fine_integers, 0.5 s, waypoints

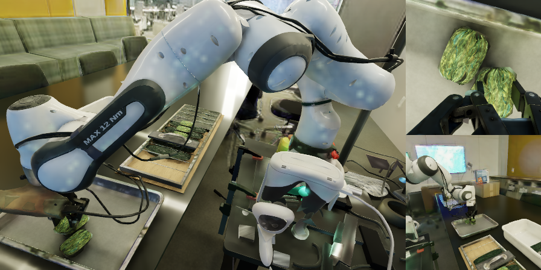R 549 465 47, 0 -2 -100, 94 35 -1, 37. Camera 123 716 586, 28 -82 -50, -92 -38 12
54861,46466,4749,17860,25767,-218,3694

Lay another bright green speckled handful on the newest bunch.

54949,46419,7585,17793,25781,-180,27
